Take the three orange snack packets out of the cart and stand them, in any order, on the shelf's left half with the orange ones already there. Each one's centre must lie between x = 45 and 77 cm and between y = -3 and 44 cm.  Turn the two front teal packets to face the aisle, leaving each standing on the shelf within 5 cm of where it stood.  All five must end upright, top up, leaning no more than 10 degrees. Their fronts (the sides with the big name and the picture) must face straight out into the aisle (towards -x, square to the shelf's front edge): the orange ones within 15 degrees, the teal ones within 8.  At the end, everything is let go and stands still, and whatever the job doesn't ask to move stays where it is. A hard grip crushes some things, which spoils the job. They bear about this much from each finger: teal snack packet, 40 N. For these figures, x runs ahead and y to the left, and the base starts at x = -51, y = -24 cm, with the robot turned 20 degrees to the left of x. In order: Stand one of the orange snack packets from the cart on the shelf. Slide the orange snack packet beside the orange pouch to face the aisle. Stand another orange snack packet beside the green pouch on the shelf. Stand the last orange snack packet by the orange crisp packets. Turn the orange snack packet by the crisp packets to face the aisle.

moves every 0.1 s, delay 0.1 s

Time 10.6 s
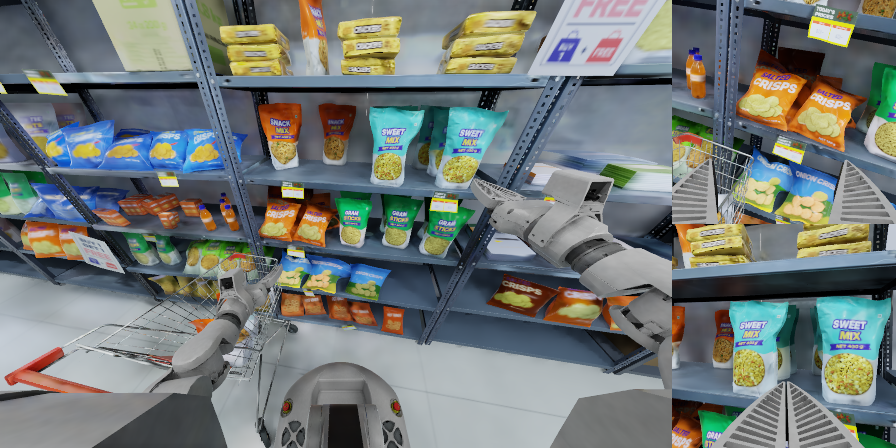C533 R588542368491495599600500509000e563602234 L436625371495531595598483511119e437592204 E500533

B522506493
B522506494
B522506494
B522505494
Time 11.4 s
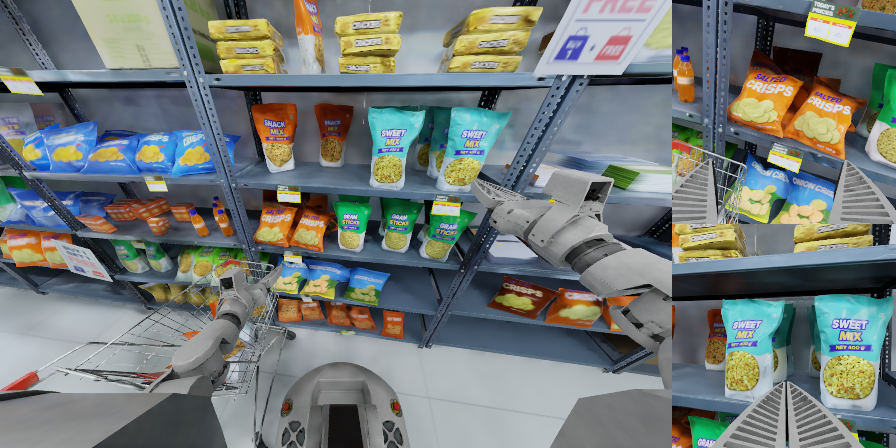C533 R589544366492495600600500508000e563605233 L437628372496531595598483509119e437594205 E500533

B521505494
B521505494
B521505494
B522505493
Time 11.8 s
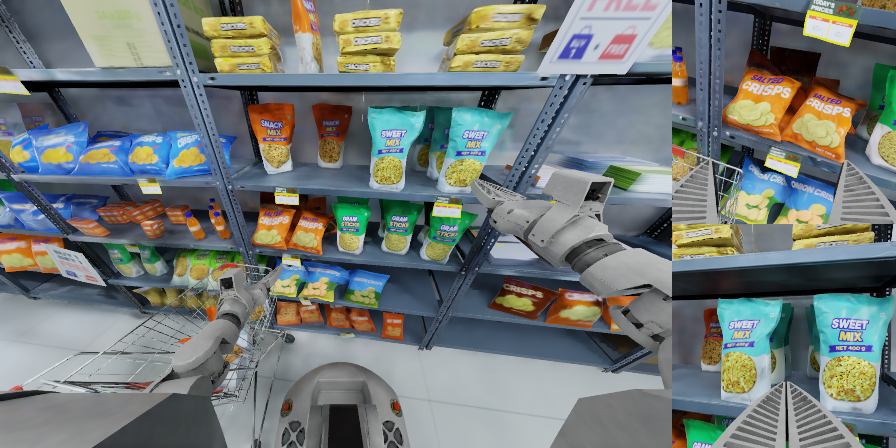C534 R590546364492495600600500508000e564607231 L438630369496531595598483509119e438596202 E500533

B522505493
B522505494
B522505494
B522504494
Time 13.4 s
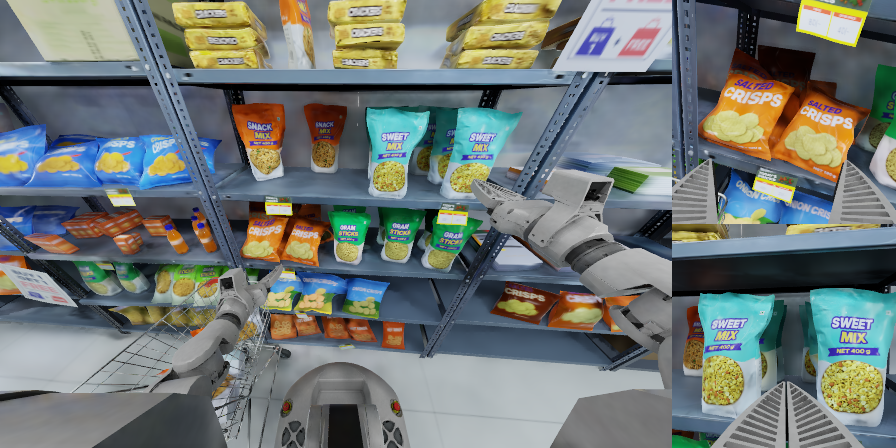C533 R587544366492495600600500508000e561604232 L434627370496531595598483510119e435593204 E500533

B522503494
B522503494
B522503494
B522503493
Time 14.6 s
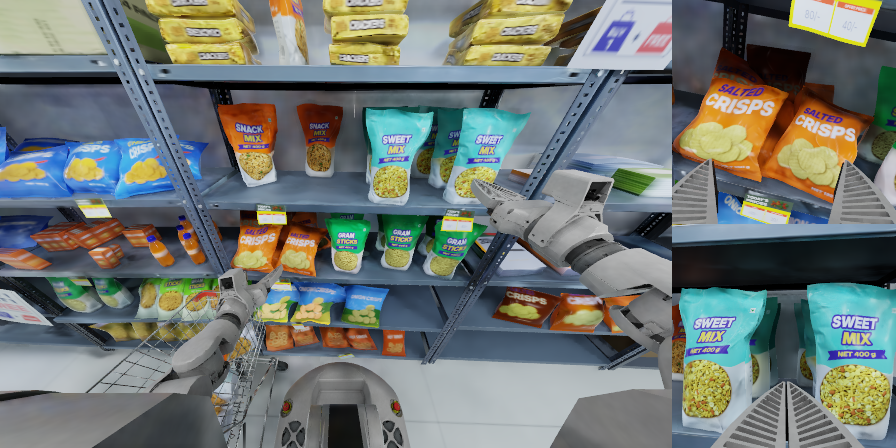C532 R585538366492495600600500508000e558599232 L433622371496531595598483509119e432588205 E500533

B522503494
B522503494
B522503493
B517502495
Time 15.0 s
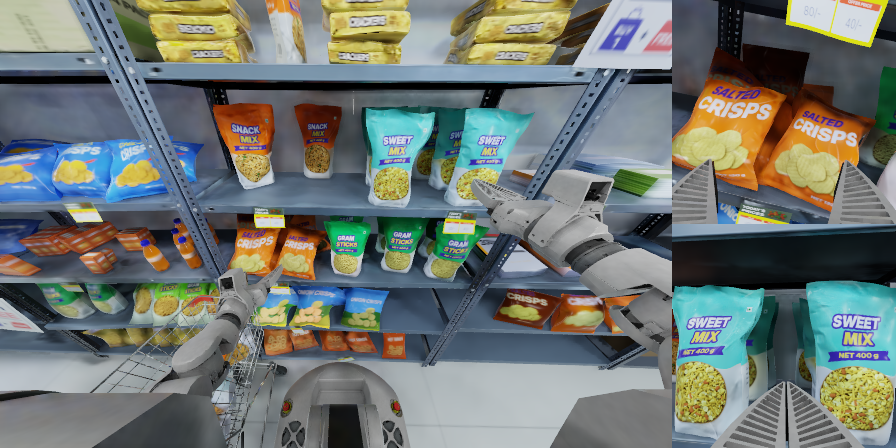C533 R588542366492495600600500508000e562603232 L436626371496531595598483510119e437592204 E500533

B512501497
B507500498
hold
hold
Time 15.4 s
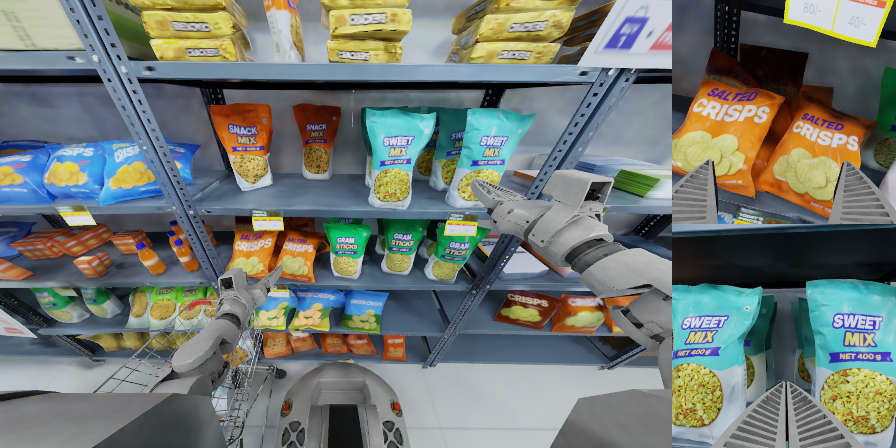C533 R586543367490495599600500510000e562603233 L434626369495531595598483511119e437592203 E500533

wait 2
R487488512504502500500
R475476524507504501500
R469469528509505500500
R470466528510506499500
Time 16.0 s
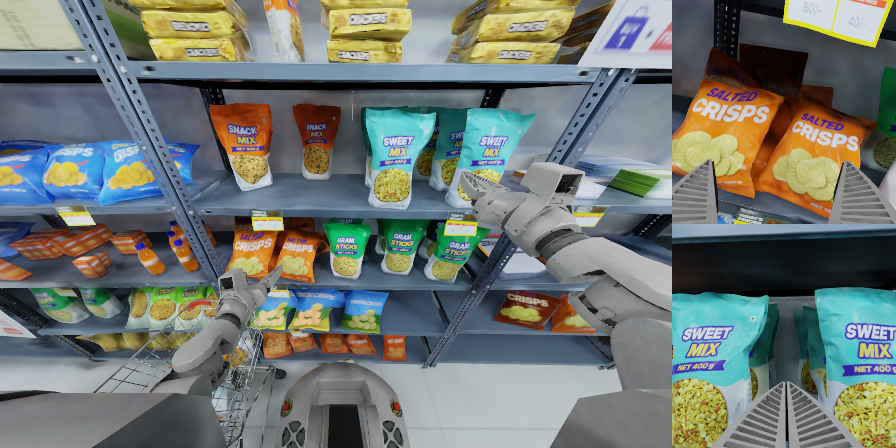C533 R579537373494489599600501506000e559603235 L434626369495531595598483511119e437592203 E500533

R470469529509506500500
R470470529509505500500
R473477529507503499500
R477485528504502499500
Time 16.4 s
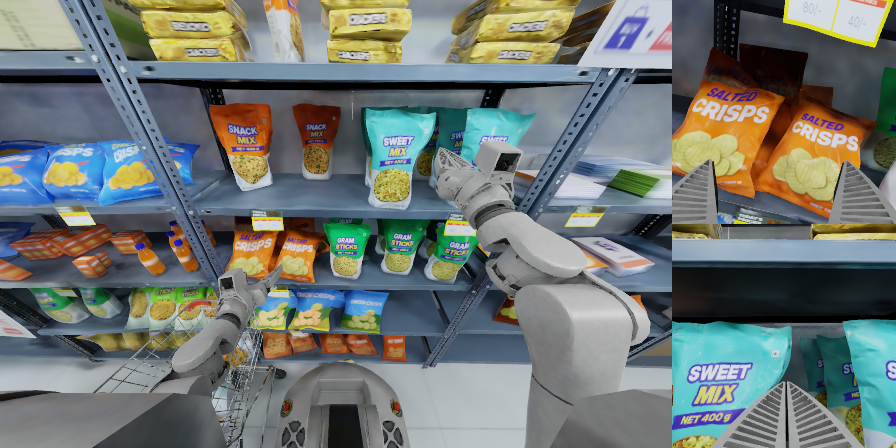C533 R566526384501477597600501499000e557604241 L434626369495531595598483511119e437592203 E500533

R483490522
R492494522
R498499525
R504499523501499500500
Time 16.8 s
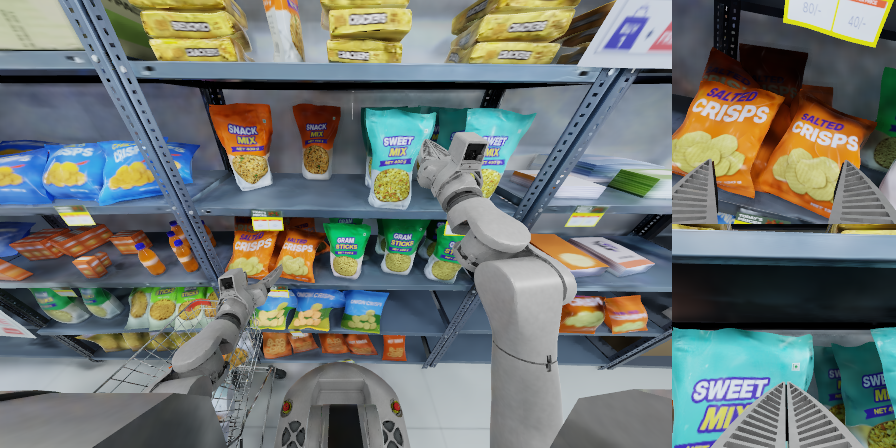C533 R561523394502475597600500498000e557604251 L434626369495531595598483511119e437592203 E500533

R507497518501497500500
R505499510
R500499504
R498490487500500500514
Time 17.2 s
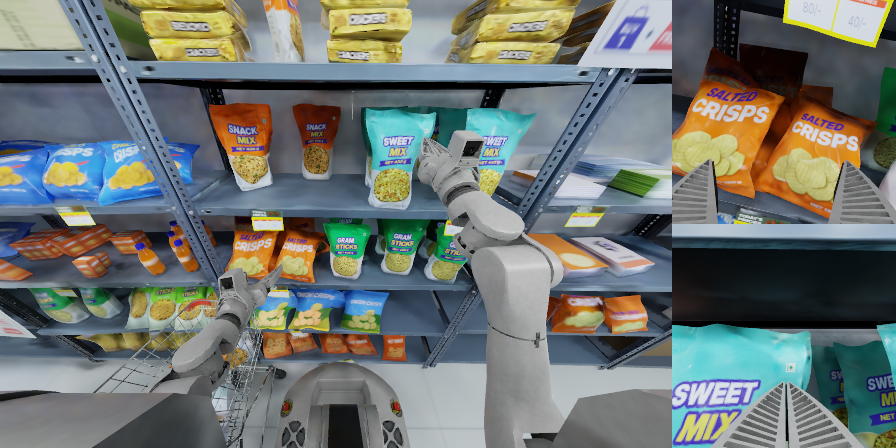C533 R563523399500474597600500500000e557603256 L434626369495531595598483511119e437592203 E500533

R498480471500500500508
R498478466501500501540
R499482469501499501536
R499485474501499500540e503501497
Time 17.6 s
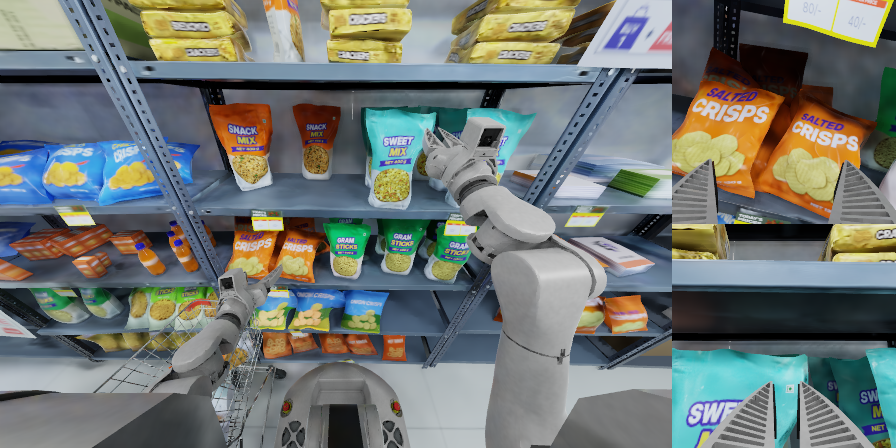C533 R563515389501473596600500499030e557603256 L434626369495531595598483511119e437592203 E500533

R499486477501500500540
R499488479501500500540
R498488479501500500540
R499494487500500500538
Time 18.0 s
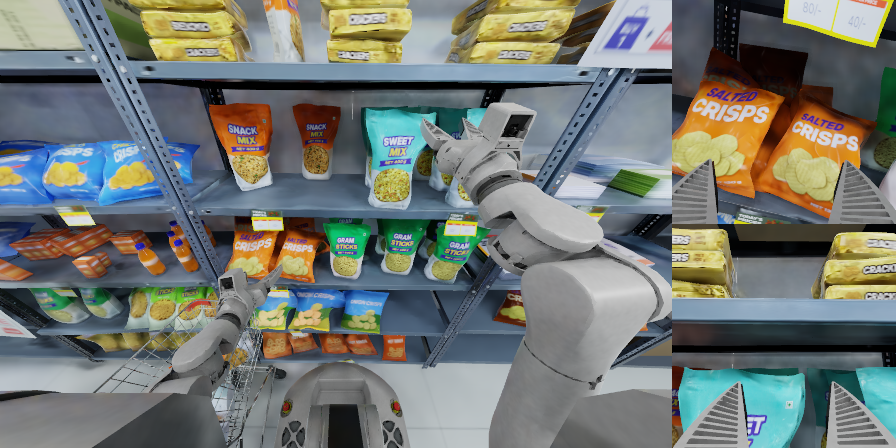C533 R563509379501471596600500500089e557603255 L434626369495531595598483511119e437592203 E500533

R499499496500500500523
R499501500500499500509
hold
hold
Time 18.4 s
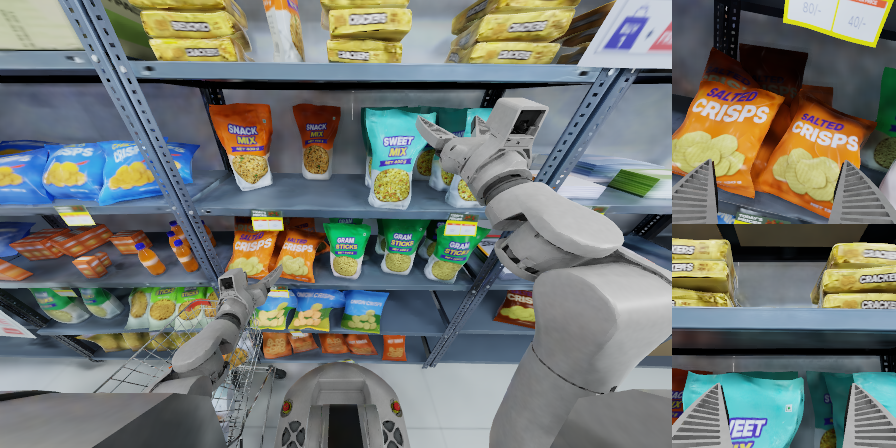C533 R563508377500470596600500500118e557603255 L434626369495531595598483511119e437592203 E500533

hold
hold
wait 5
R500504504499501500482
R499509508499501500482
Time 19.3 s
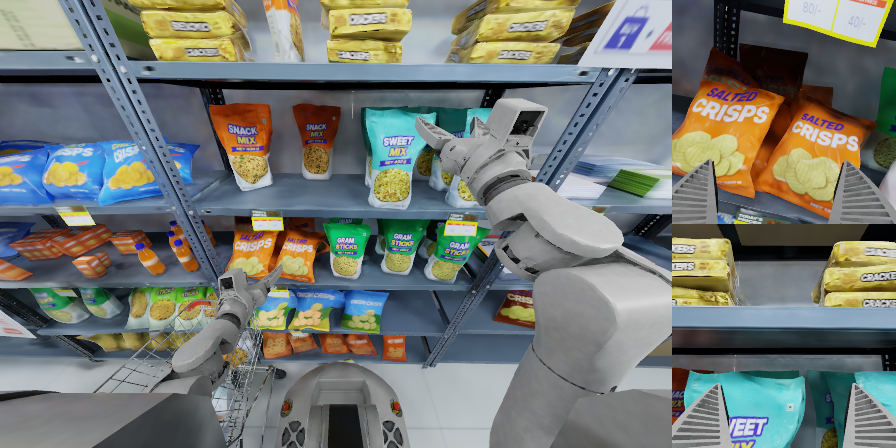C533 R562509378500471596600500500114e557603255 L434626369495531595598483511119e437592203 E500533

R499511510499501500473
R500513510499501500483
R500512510499501500473
R500512510499502500483
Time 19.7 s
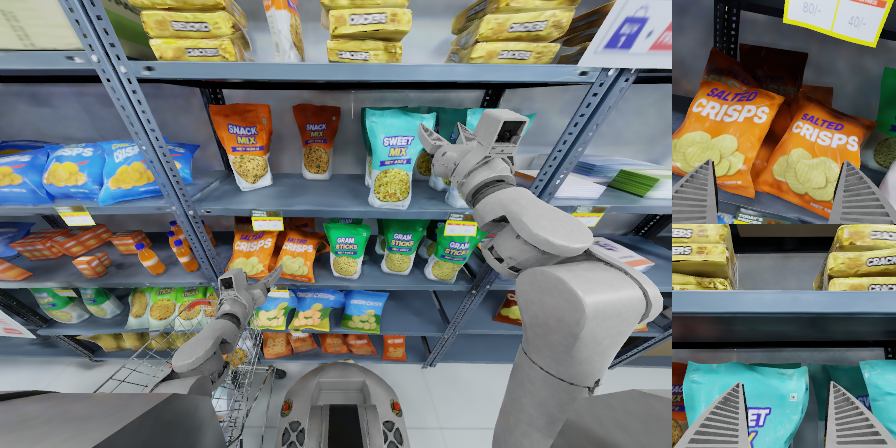C533 R561513381500472596600501500075e557604252 L434626369495531595598483511119e437592203 E500533

R499512510499502500473
R499512510499501499483
R500512510500501499473
R500512510500501499483
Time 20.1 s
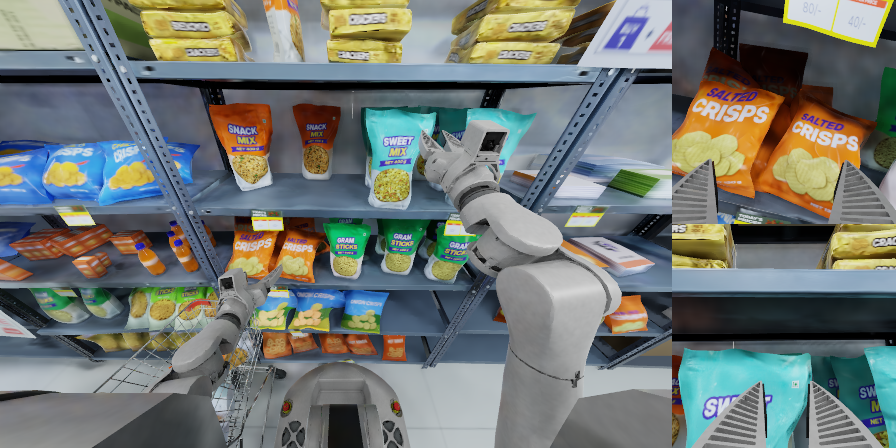C533 R560517386501473596600501499037e558604250 L434626369495531595598483511119e437592203 E500533

R499513511499501500476
R499512513499502500486
R501508517499502500486
R502503520500501499495
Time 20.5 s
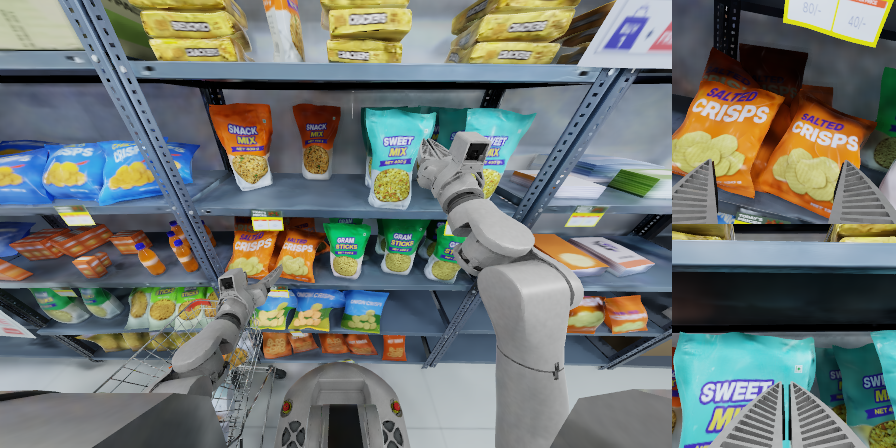C533 R559523391502475597600501498002e558604249 L434626369495531595598483511119e437592203 E500533

R505499520
R508497519501499500500
R509496517
R509497515500498500500
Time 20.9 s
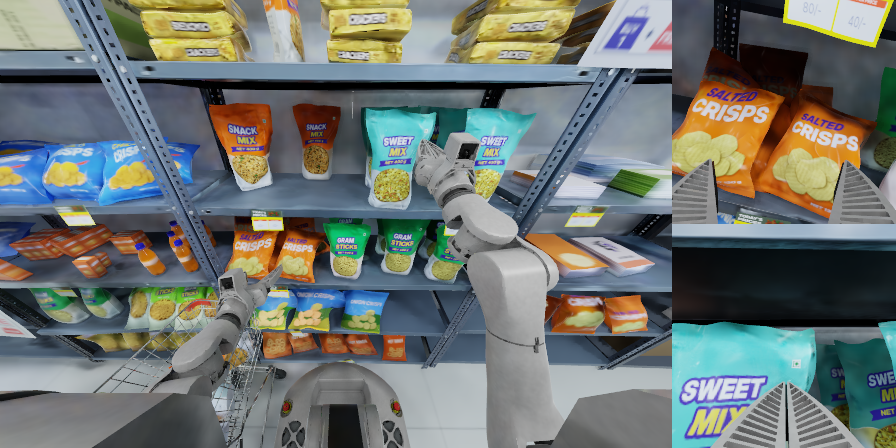C533 R561524399502475597600501498000e558603255 L434626369495531595598483511119e437592203 E500533

R505497509
R502498503
R499490486500500499514
R499481472500500499508
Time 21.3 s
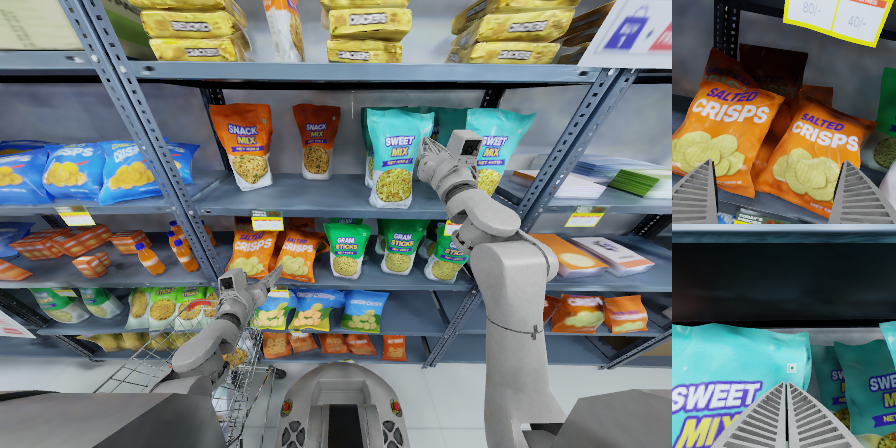C533 R563522401500474597600501500001e558603258 L434626369495531595598483511119e437592203 E500533

R500477466501500500540
R502480468501500500536
R502484473501500500540
R500486476501500500540
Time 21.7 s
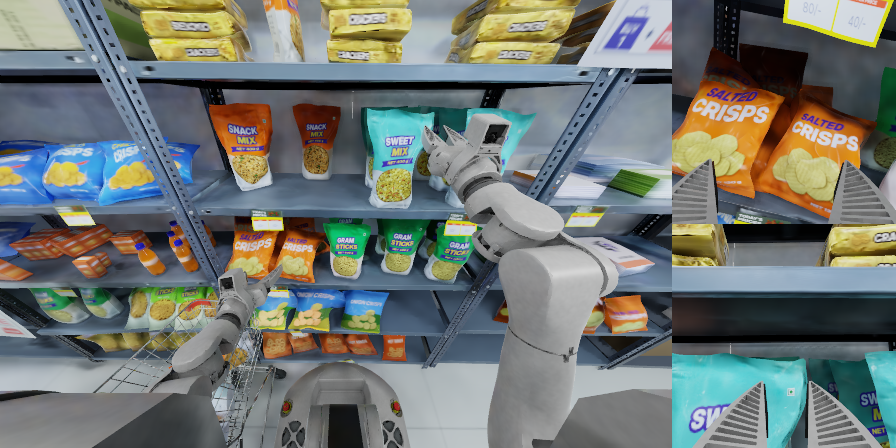C533 R563514389500473596600500500045e558603257 L434626369495531595598483511119e437592203 E500533

R500487477501500500540
R501486477502501500540
R501492487501501500538
R500499496500500500524
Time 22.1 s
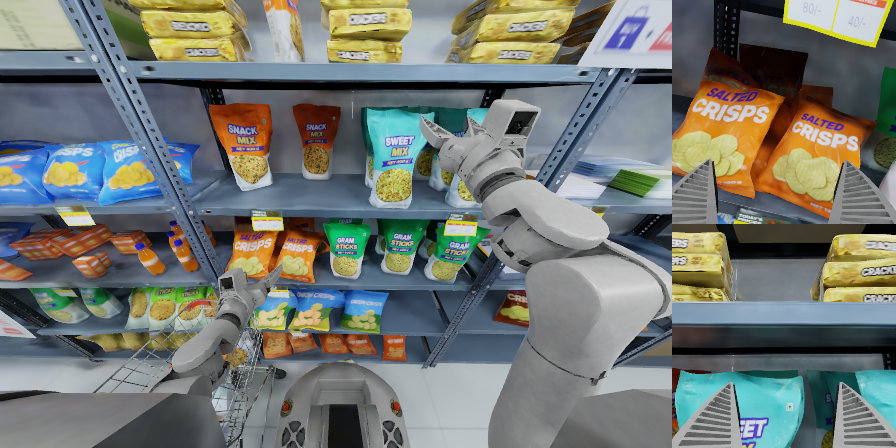C533 R563508380500470596600501500103e558603257 L434626369495531595598483511119e437592203 E500533

R501501499499500500509
hold
hold
hold
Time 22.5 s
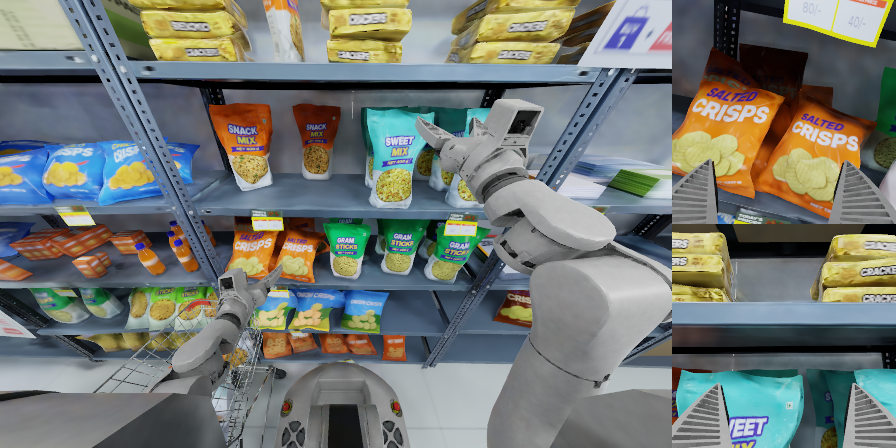C533 R563509380500471596600501500118e558603257 L434626369495531595598483511119e437592203 E500533

hold
hold
hold
hold
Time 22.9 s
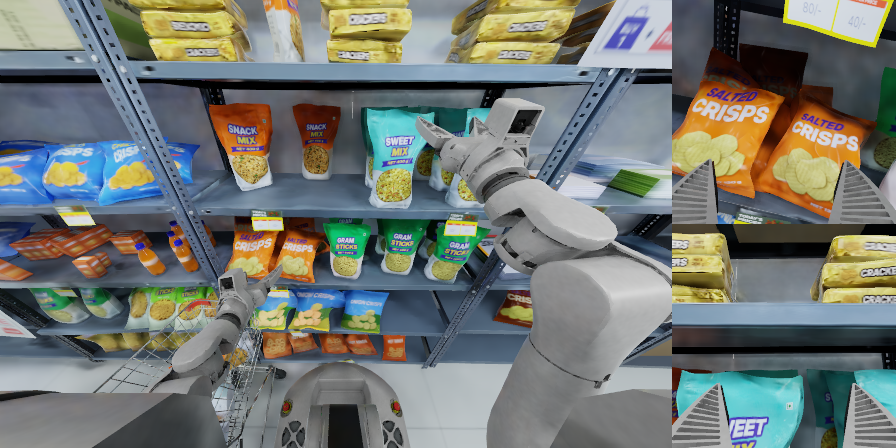C533 R563509380500471596600501500118e558603258 L434626369495531595598483511119e437592203 E500533

L499501500500499500500e500500499
L496503500501498497500e499500500
L491506500501496494500e498500500
L483511500501493492500e496500501
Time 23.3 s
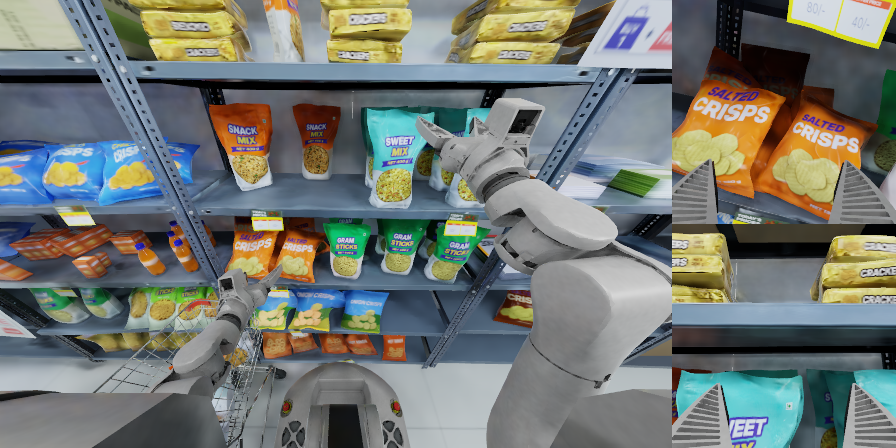C533 R564509380500471596600501500118e558603258 L433627370494531595597480513119e437592203 E500533

L476515499500490489500e494500502
L469520497500487487500e493500503
L462526494499485485500e492500503
L454534489498482483500e491500503
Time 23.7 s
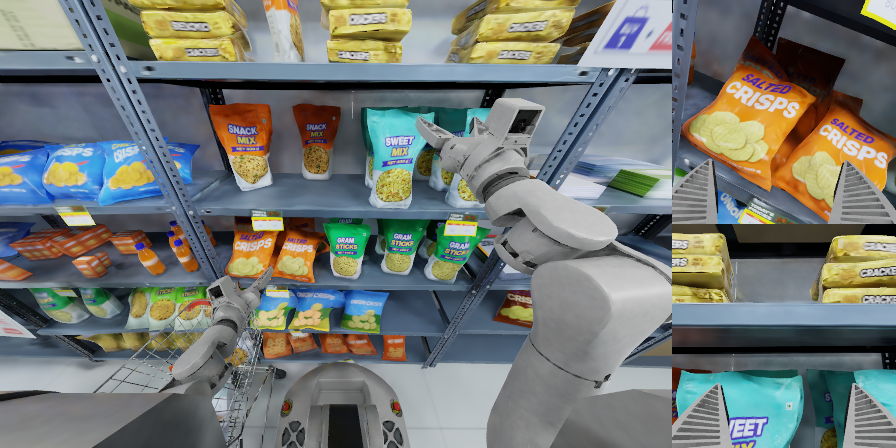C533 R564509380500471596600501500118e558603258 L423634368485533593589464527119e435592203 E500533

L447542483496479482500e491500504
L443551474494477482500e491500504
L441559466493476481500e490499504
L441565456491474480500e490499504
